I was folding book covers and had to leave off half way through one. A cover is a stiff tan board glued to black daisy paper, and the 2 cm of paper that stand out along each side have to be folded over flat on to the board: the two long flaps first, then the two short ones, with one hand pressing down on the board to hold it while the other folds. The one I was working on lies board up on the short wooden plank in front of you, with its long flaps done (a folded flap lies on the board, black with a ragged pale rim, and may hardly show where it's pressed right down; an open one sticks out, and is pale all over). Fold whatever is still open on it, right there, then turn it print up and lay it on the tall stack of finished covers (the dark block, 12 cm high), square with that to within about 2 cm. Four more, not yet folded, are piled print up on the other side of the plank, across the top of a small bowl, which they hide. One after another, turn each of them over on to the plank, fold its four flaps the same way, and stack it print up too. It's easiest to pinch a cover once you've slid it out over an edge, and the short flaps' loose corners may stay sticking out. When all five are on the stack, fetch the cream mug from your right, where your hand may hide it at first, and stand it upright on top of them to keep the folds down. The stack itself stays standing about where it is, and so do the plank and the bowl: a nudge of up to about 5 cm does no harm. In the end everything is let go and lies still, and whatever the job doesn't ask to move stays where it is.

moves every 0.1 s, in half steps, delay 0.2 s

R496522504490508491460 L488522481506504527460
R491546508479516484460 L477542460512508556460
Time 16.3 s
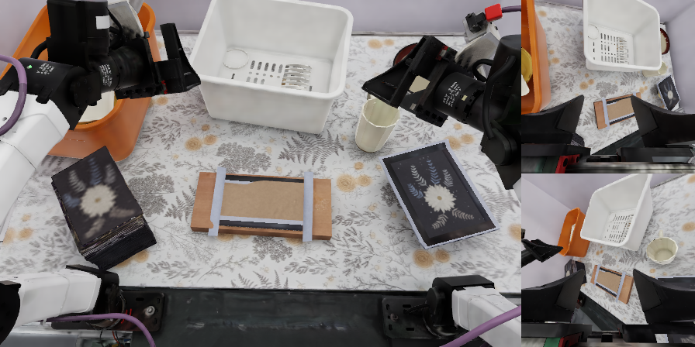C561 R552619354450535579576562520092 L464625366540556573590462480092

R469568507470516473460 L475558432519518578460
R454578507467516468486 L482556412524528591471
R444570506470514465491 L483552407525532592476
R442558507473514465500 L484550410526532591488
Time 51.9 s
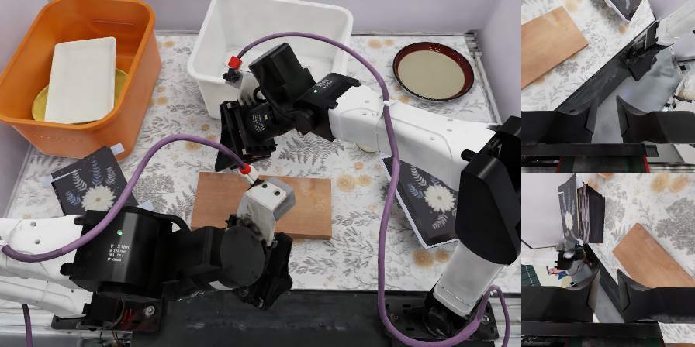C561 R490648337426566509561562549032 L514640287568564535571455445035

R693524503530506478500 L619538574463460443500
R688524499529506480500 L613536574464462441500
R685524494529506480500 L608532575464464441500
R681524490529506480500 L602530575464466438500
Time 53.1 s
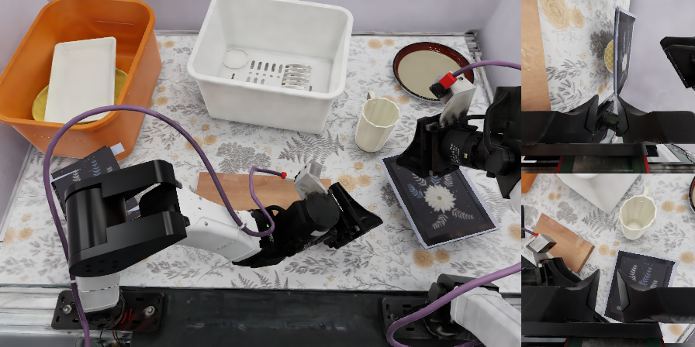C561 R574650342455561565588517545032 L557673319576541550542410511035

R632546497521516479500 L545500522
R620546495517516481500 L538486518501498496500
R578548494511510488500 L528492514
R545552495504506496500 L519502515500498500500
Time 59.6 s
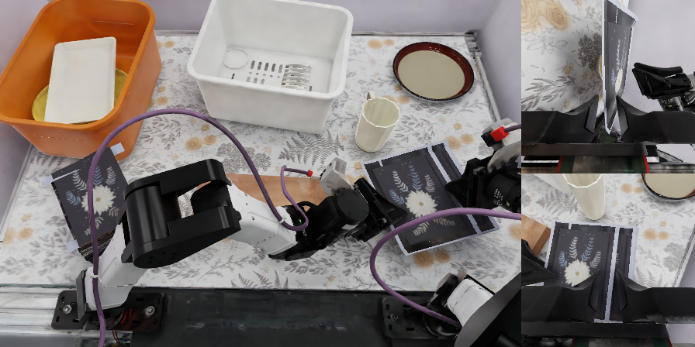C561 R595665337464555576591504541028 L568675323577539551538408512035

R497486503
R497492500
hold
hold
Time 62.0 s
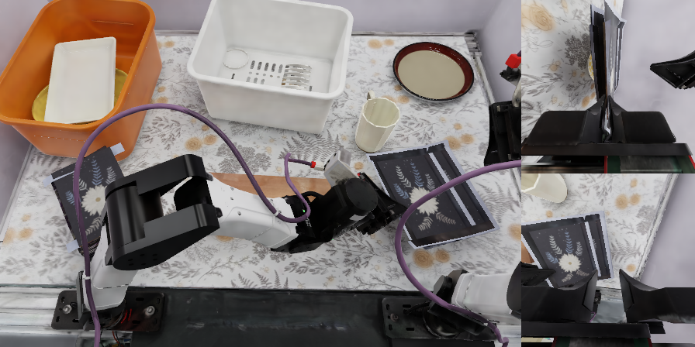C561 R608648339495590544599499513039 L569664323576540551539409513004

R507508495494504497500 L508460491503502497504
R504506498 L508460491
L508460491
L508462491
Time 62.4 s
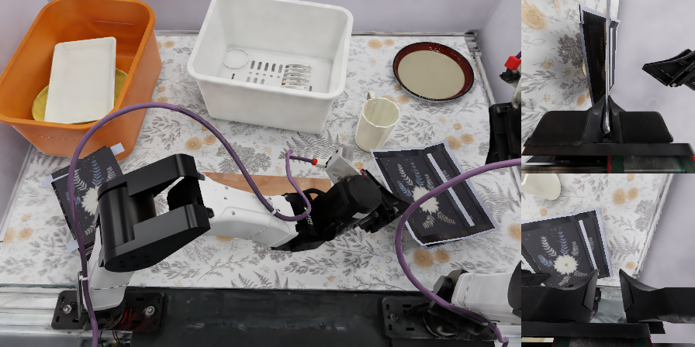C561 R609649338498591541599497511039 L569662323576540552539409513003

L507466493
L508472497503502494500
L507478501503500494500
L504486504
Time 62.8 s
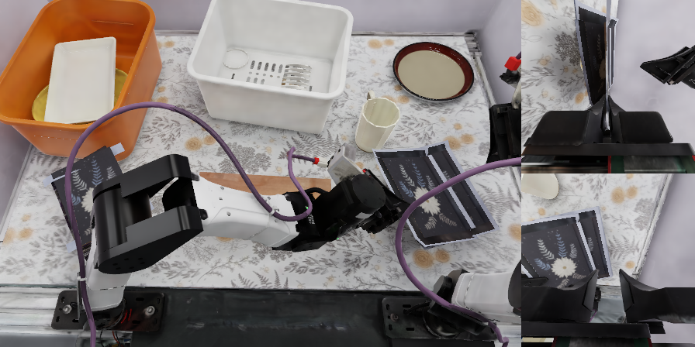C561 R610649338498591541599497510039 L570660321576540551540409513002

L502492504
L502494504
L502494504
L500494503
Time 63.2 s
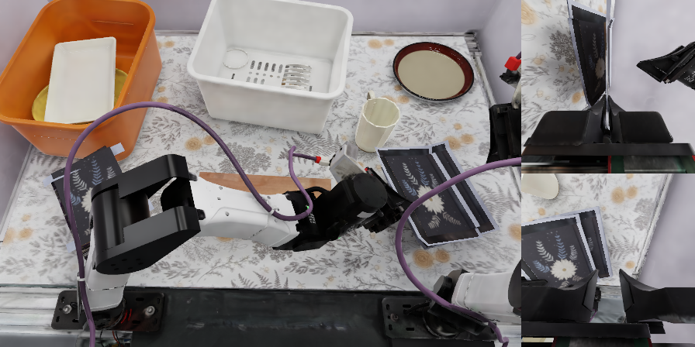C561 R610649338498591541599497510039 L570658322576540551539409512002

L500494503
L500496503
L500498503
hold
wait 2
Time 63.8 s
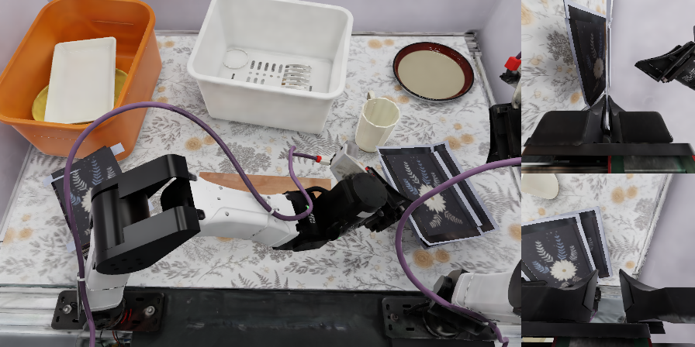C561 R610649338498591541599497510039 L571658322577538551538408512002

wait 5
L465498501518514522500
L431492502535526542500
L396462506556538561500
L373444513569542570500
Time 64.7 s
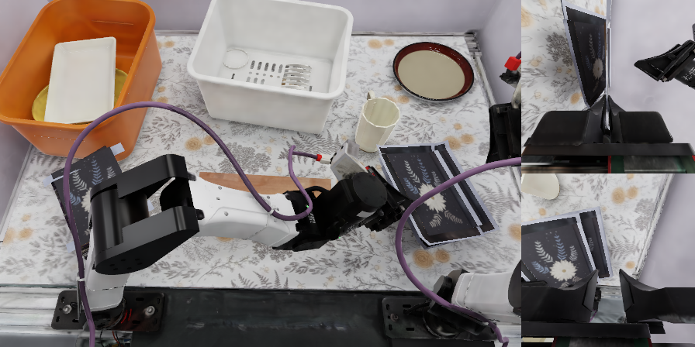C561 R609649338498591541599498510039 L568656322577538551542410504002

L368436516580548579500
L366444512586550587500
L363478512585554600500
L363494515584556607500
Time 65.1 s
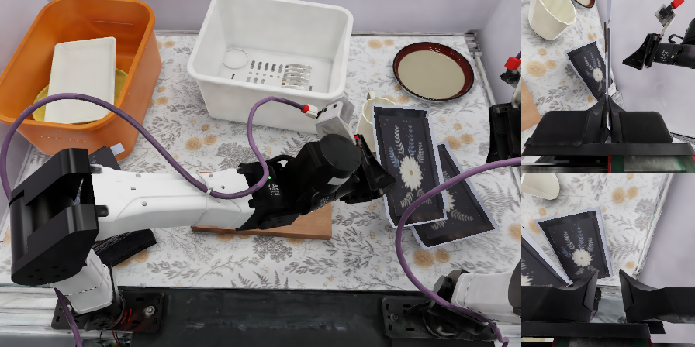C561 R609649338498591541599498510039 L551635326576536555560428465002

L364512520580560612500
L360528522577560615500
L363548525572560623500
L364562526568558628500
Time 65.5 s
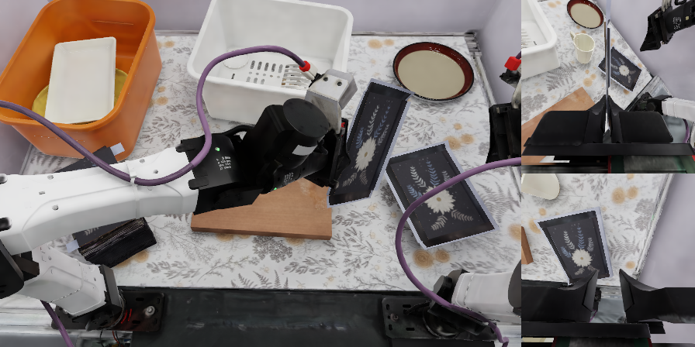C561 R609649338498591541599498510039 L532628330569546556569481430002

L371574524558560633500
L371580524553562633500
L374586524540562627500
L375590523529560620500
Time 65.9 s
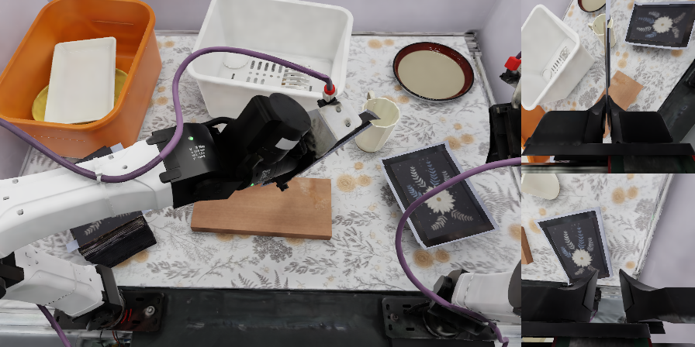C561 R609649338498591541599498510039 L515634333554562556542538418002

L403596521518544591500
L429602514508528563500
L461594505499514537500
L483582501497504516500
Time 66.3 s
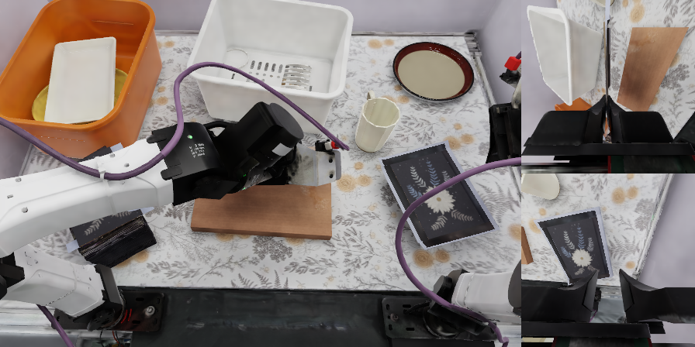C561 R609649338498591541599498510039 L502644336537574556501560420002

L490572496493498510500
L485572489492498512500
L484560491492496512500
L484552491492498512500
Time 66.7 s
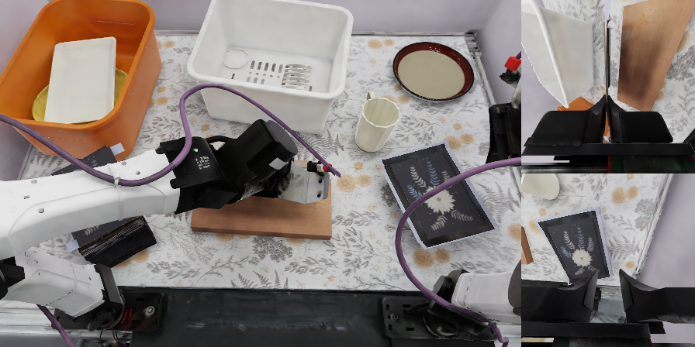C561 R609649338498591541599498510039 L500651336535576555496560420002

L487542494492496512500
L487540494493496510500
L487540494492498512500
L487540494492496512500
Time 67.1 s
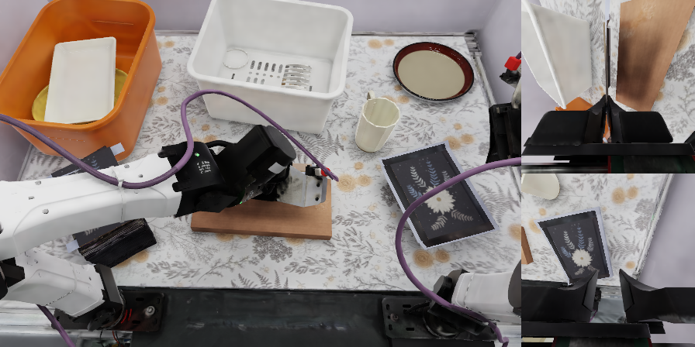C561 R609649338498591541599498510039 L500652336535576555496560420002

L487538494491496510500
L490528493493498507500
L491516495496498504500
L494504495
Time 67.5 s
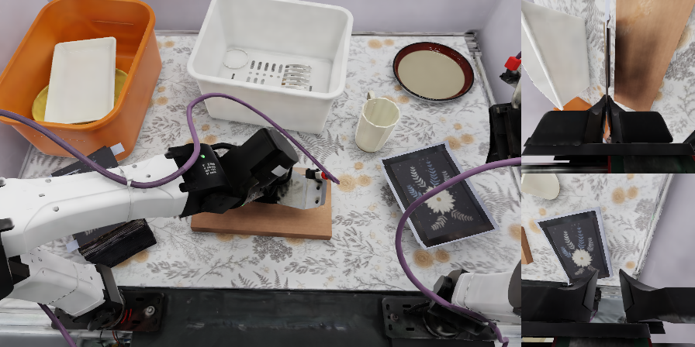C561 R609649338498591541599498510039 L499656336531578554494558419002

L497500497
hold
hold
hold
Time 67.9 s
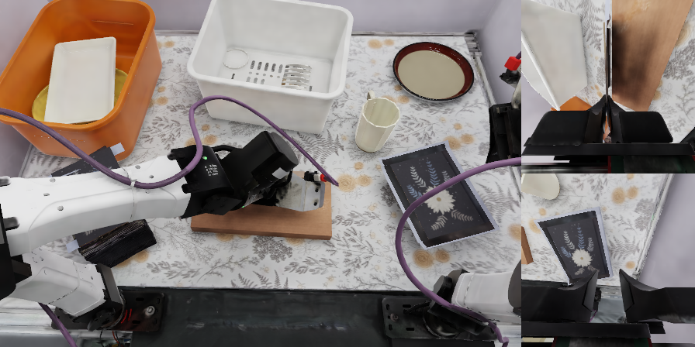C561 R609649338498591541599498510039 L498657336530579553494557418002

hold
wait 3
R463508494495488506500 L492496491500498500500
R427516489488474513500 L485494481499494501500
R385518488483456517500 L484500467497494500500
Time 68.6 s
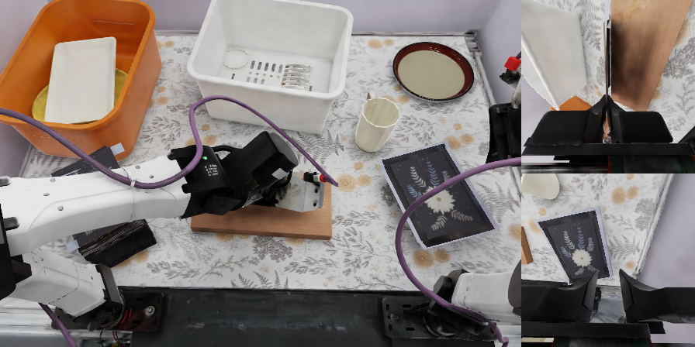C561 R609649338498591541599498511039 L498658335530579553494557418002

R360514485480446520500 L487504454496494499500
R343512486480442520500 L492512452
R336510488479440521500 L493520451494496497500
R335510489480440520500 L500514470508492494500
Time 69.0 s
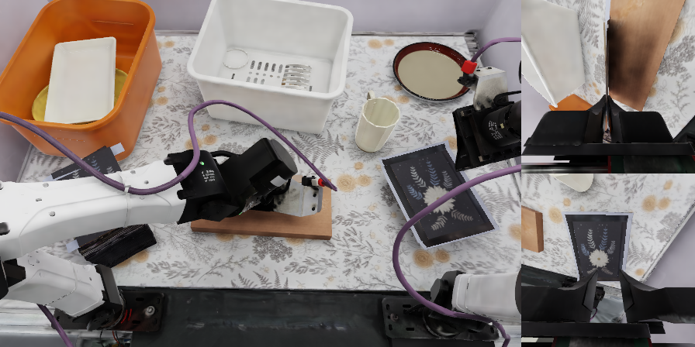C561 R589652339482593531593506537039 L497657331529579553495557418002

R335506489480440520500 L505502491522488487500
R334500497487440518500 L509492492549484482500
R330494504493438520500 L512490487571480475500
R327494501495438520500 L505526459570494488500
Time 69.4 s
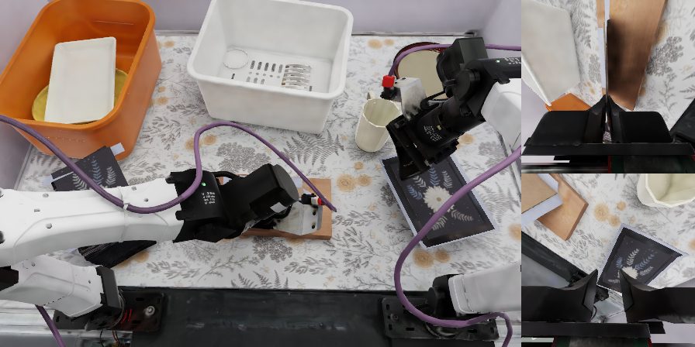C561 R563656337467594511572518567039 L497660326529576558497561421002

R326496503497438521500 L497556441562506499500
R324498501500438521500 L495540463543502500500
R323498500501438523500 L498522485525498499500
R326498500503442521500 L499504501511496497500
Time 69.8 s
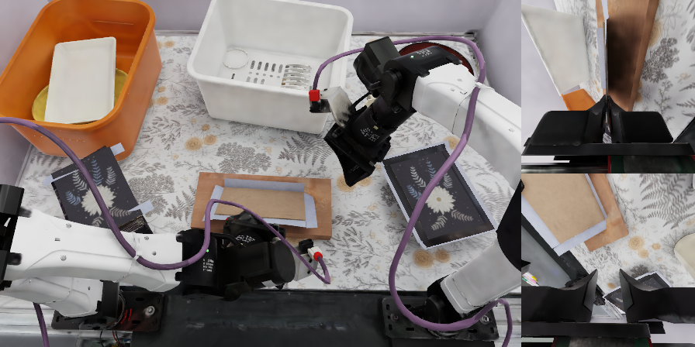C561 R537659336460591492544527586039 L496668317532555577494583444003

R330498498504444522500 L500504503
R358502499507458519500 L496504504
R387508501507470517500 L495506503
R435516495503486511500 L495504503
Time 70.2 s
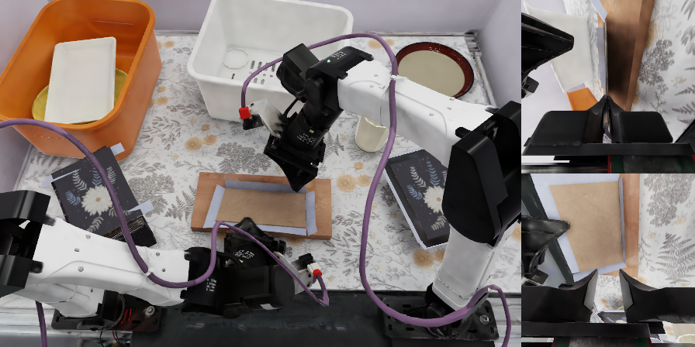C561 R511663334458588479514529595039 L497668316532552579496584446002

R466522493500494506500 L496504502
R483510498 L497504500
R493506496 L497504500
R496500496
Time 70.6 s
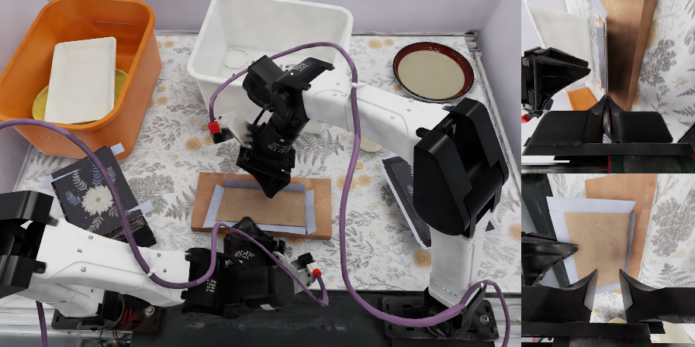C561 R503667333457587478507528596039 L497668317532551580497585447002

R497500497 L497502500
R498500496
R498500496
R498500496
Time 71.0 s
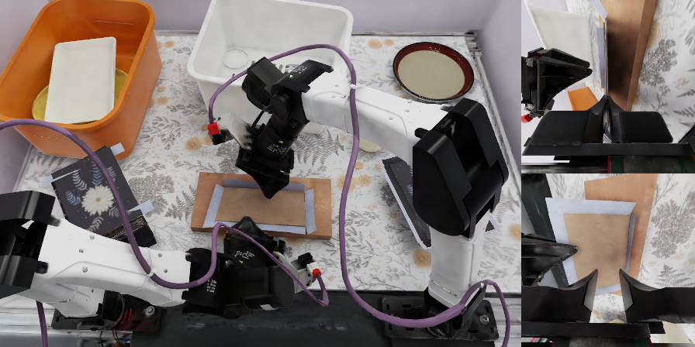C561 R503667333457587478507528596039 L497668317532550580497585448002

R498500496
hold
hold
hold
hold
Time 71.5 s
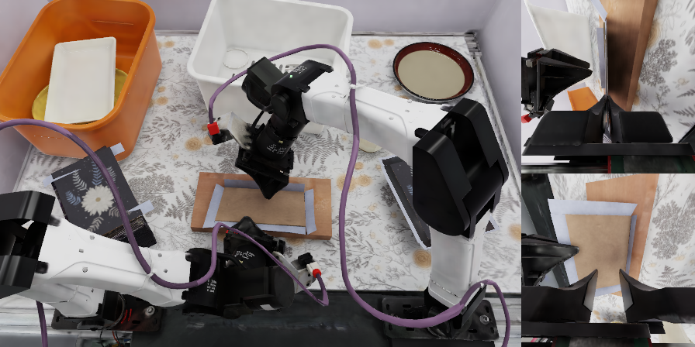C561 R503667333456587477507529596039 L497668317532550580497585448002

L499504499497500500524
L497506497499498499524
L502514491500498494519
L509520487499498489500
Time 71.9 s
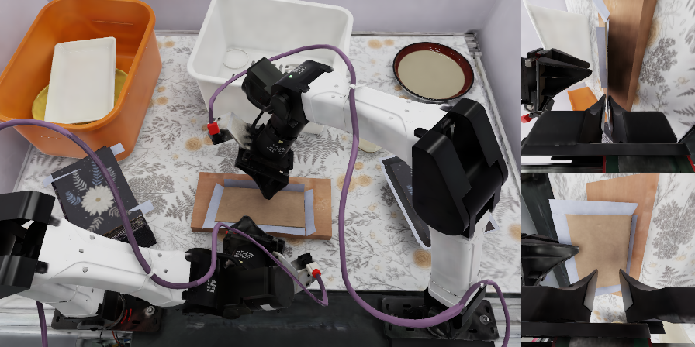C561 R503667333456587477507529595039 L496669317531551580495585447024

R493508496506502503500 L513534482501498487500
R484516494510504507500 L519538482501500484500
R486528482510504507500 L519540485502498486500
R485522481512502508500 L516538491502498486500
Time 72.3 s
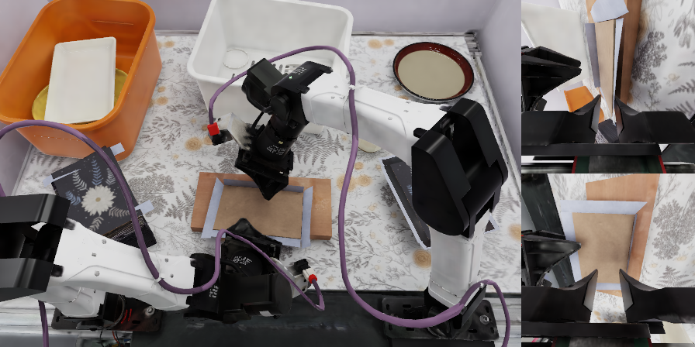C561 R503670331457587476508530595039 L495675314530553579494584446025

R487510488512502508500 L514530491504498487500
R487504496512500508500 L508522488505498488500
R490500505512500508500 L508506485505498491500
R495502506509500505500 L508494485505496491500
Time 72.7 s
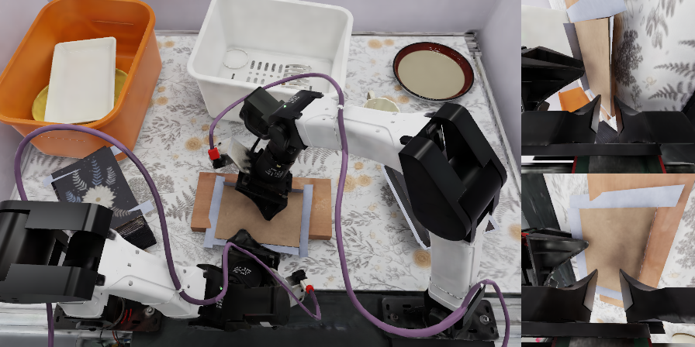C561 R502678325458587474508532594039 L494684313529555578492583445025

R498496509509500505500 L512484484507498490500
R499496507507500504500 L517482481505500491500
R499496507507500504500 L519482485504500490500
R499496507506500503500 L521482492504498490500
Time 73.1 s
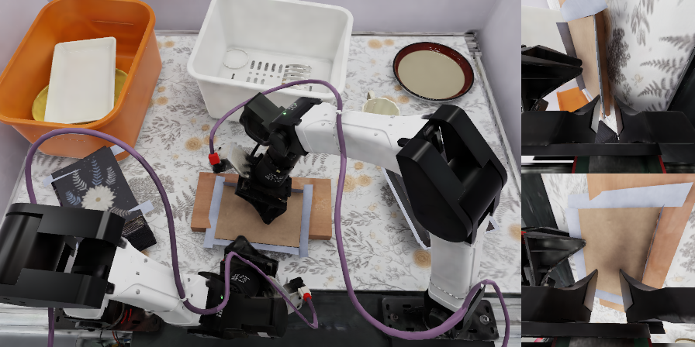C561 R502679325457587475507531595039 L493685310530554579492583446025

R499496507506500503500 L521482497504498490500
R499496507506500503500 L523482499504498490500
R499496507506500503500 L523482499504498490500
R499496507506500503500 L523482499504498490500
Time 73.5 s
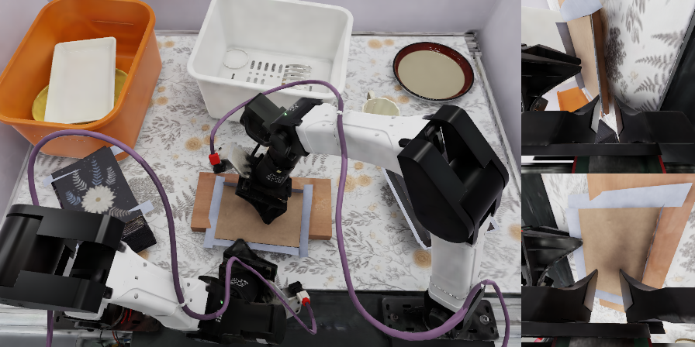C561 R502679325457587475507531595039 L493685309530554579492583446025

R499496507 L521482497504498490500
R499496507 L516486501504500493500
R499496507 L507492501
R499496507 L503496503
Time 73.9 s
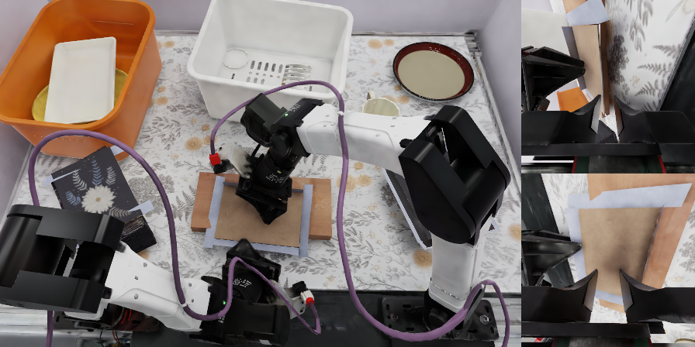C561 R502679325456586475507531595039 L495683309531553579495584446025

R497496506 L501498501
R497496506
R497496506
R499496504
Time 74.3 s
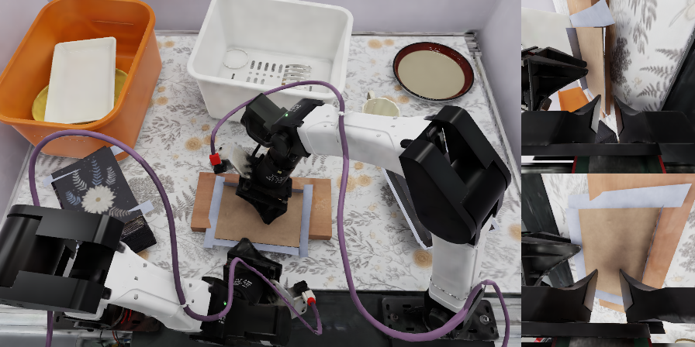C561 R502679325456586476507530595039 L495682309531552580496585447025

hold
R503496500
R503496500
R503496500
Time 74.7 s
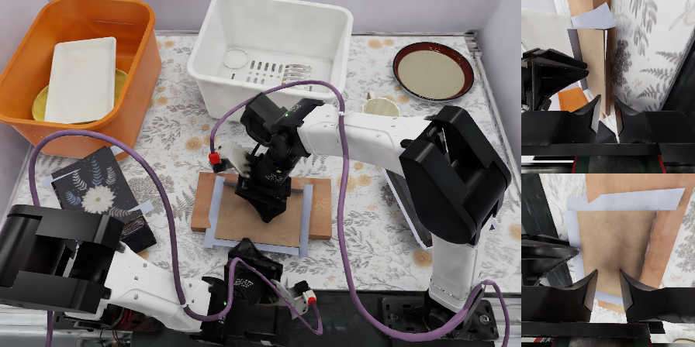C561 R502679326455586477507529595039 L496682309532551580497585447025

R503496500
R503496500
R501496499
R501498499
hold
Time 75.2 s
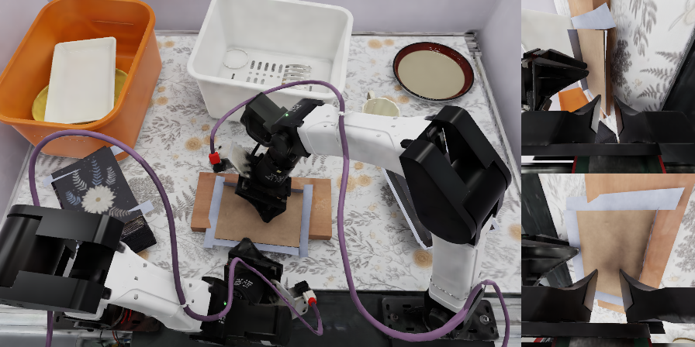C561 R502679326456587477507529595039 L496682309532551580496585447025

hold
R500508500 L494486500500500503500
R496518502 L493472499500500506500
R497524500 L500462503
R500528500 L510456507499504501500
R501530499 L519468517
R501530499 L523480526496506496500
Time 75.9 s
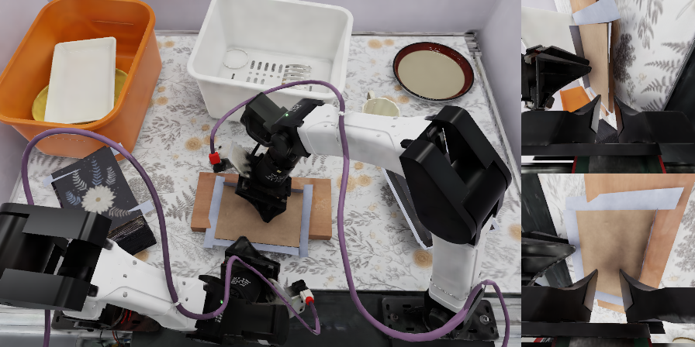C561 R502679326456587477507529595039 L494679309531552580494585447025

R503532497 L520492534497504495500
R501532496 L522498538498502493500
R503528494 L515510532498502493500
R503522494 L510522525497500495500
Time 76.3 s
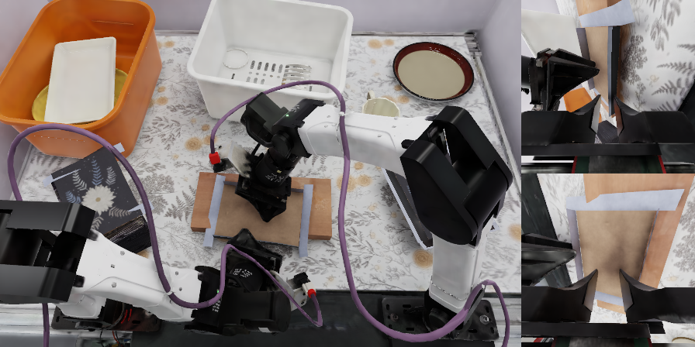C561 R502679326455587478507528596039 L495677313532551580494585448025

R508518491494500495500 L501534511496502502500
R511514488491502492500 L495540503495502509500
R512476484491504492500 L503508500493502507500
R513436482492506491500 L507484498490504505500
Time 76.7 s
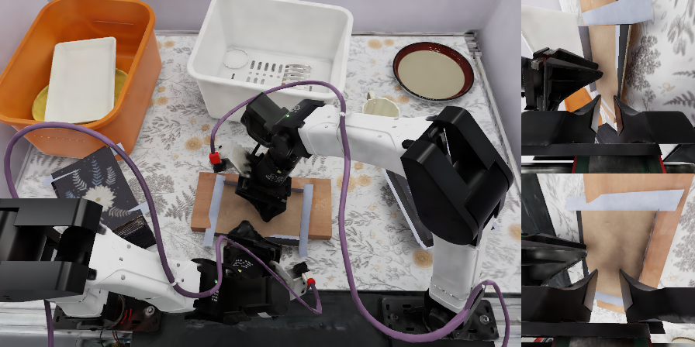C561 R502679326455587478507528596039 L496678317531549581495586450025

R514426518494504495500 L519474506490506499500
R507424558497500503500 L535464515491506489500
R502460593502500507500 L535480524494504489500
R508506609502502507500 L531500525494502492500
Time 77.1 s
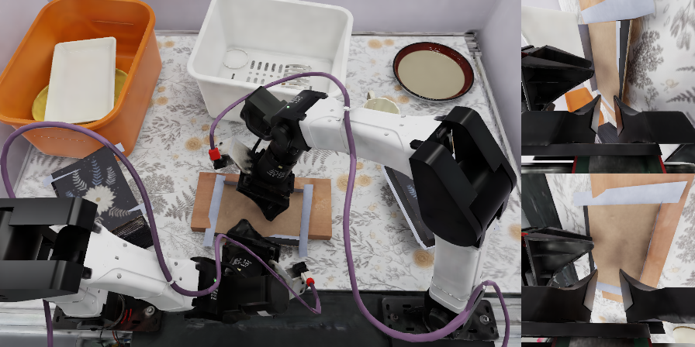C561 R502670327457588478509528596039 L495676318531551580493586449025

R506560575496502502500 L526510516495502493500
R499586537493500499500 L523516507495500493500
R495576503492498500500 L518516500496502496500
R497566492492498500500 L514514499
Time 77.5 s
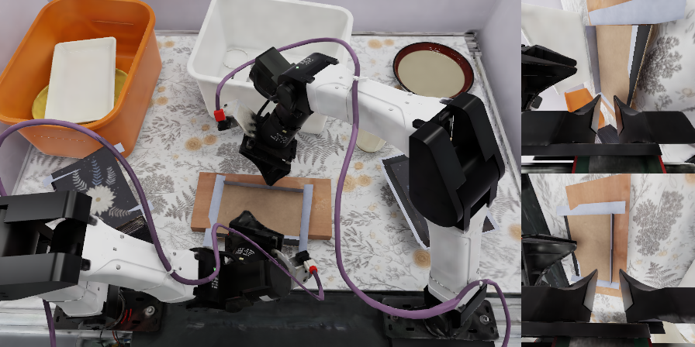C561 R505671342455588482512526596039 L496677321531550581495586449025

R498554490492498500500 L514510499
R494542492493498502500 L513508498
R491534495493498502500 L510508498
R491532495493498502500 L510508498
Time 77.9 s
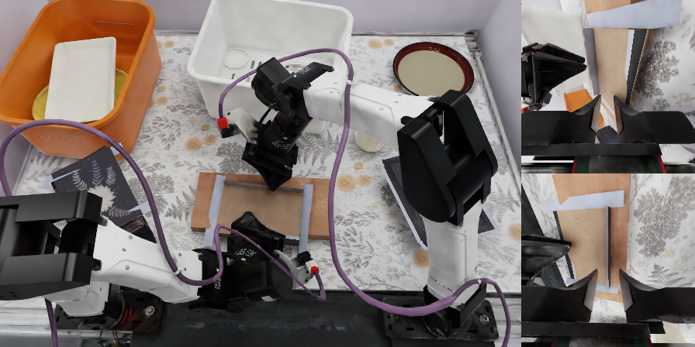C561 R505675341456588482512526596039 L497677321531550581495586449025

R493532493493498502500 L510508498
R494532495493498502500 L508508500
R494530495493498502500 L508508500
R495520493494498500500 L506506500
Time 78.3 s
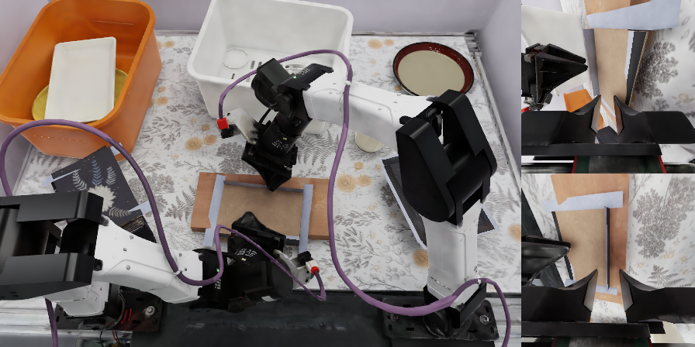C561 R505676342456588481512526596039 L497678321532550580495586448025

R496506496 L504502501
R497496497
R497494497
R499494499
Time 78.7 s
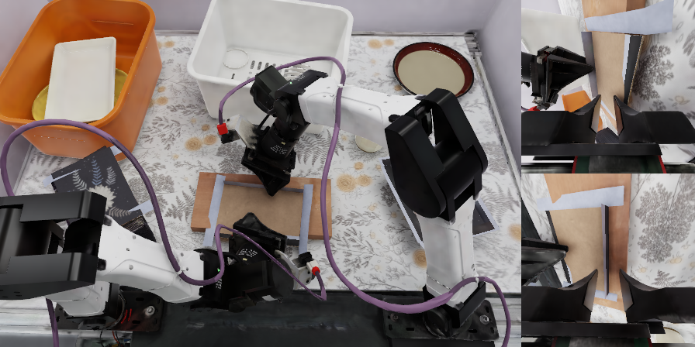C561 R505680341456587479512529595039 L498678321532551580496585447025

R499496499
R500496500
R500496500
R500496500
R500496500
R500496500
R501496501
R500492506501504501500 L503508500
R500486508503508503500 L506516500500500497500
R499484499503506503500 L504520498
R495482490503506503500 L501526499499500499500
